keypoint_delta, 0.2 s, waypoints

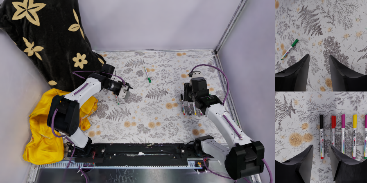R 273 827 452, 0 71 71, 100 0 1, 28. L -56 825 477, 83 55 -5, -38 51 -77, 34. Camera 972, -1 87 50, 100 2 0

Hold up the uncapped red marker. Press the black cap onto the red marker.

R500499500505500500496500500 L500502501498503496502499504
